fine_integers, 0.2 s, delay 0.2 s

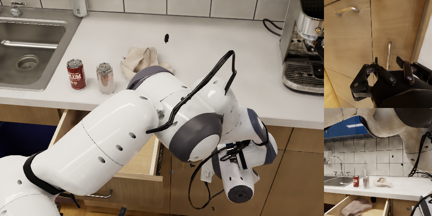R 564 -446 68, 91 -2 -40, 40 1 91, 65. Camera -301 -270 1062, 71 6 -70, 8 -100 0
56370,-44574,6769,15083,15000,9611,6519

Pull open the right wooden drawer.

57136,-44558,6870,15343,14740,9555,6545
